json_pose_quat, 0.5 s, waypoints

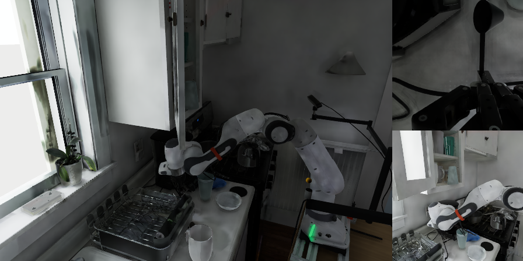R 647 248 65, 5 -26 -96, -95 29 -12, 3. Camera -2 1187 879, 47 -80 -37, -86 -51 0
{"arm": {"position": [0.647, 0.248, 0.065], "rotation": [0.059, 0.585, -0.800, 0.121], "gripper": 0.003}}

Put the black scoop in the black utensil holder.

{"arm": {"position": [0.634, 0.276, 0.091], "rotation": [0.066, 0.558, -0.819, 0.117], "gripper": 0.000}}
